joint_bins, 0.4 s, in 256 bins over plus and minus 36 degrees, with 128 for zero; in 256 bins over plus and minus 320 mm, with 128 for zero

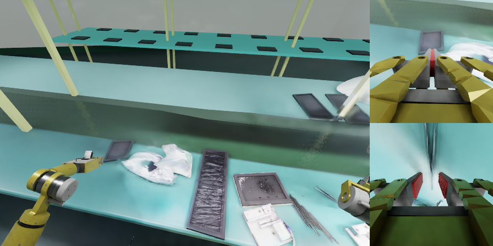R joints -55 69 -59 51 -2 -91 109, 400 -780 34, 0 0 -100, 57 -82 0, 33. L joints -84 -87 110 -123 15 73 -20, 556 426 170, 73 2 -69, 1 -100 -1, 0. Torso joints 348. Base. Camera 59 1 838, 76 0 -65, 0 -100 0

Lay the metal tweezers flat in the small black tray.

132 124 123 107 130 143 132 97 128 128 128 128 128 128 128 0 128 128 128 128
